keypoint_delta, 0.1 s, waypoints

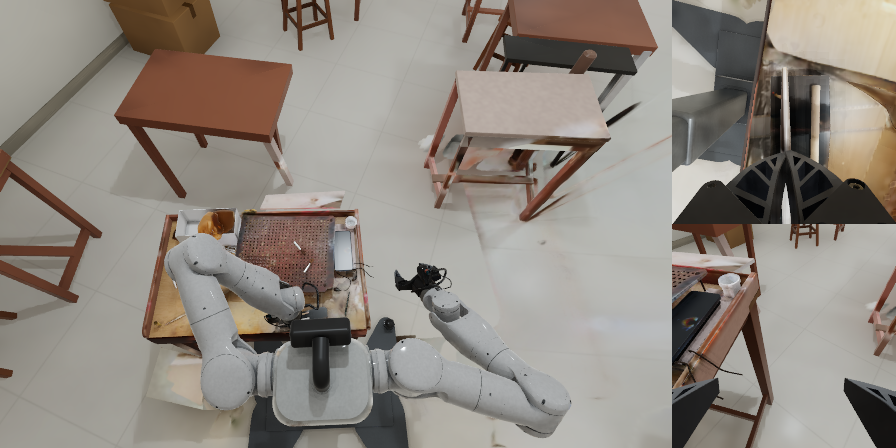R 271 1189 448, -25 59 77, 96 2 29, 89. L -142 1296 292, 1 100 0, -23 0 97, 6. Camera 1334, 1 88 47, 100 -1 0

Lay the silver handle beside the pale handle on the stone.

L500505502501499495498499506
